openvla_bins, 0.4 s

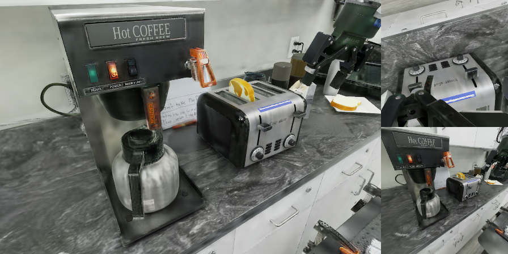R 290 -92 501, -22 81 54, -93 0 -37, 86. Camera 456, -2 -87 -49

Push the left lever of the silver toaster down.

99 137 143 140 123 106 73
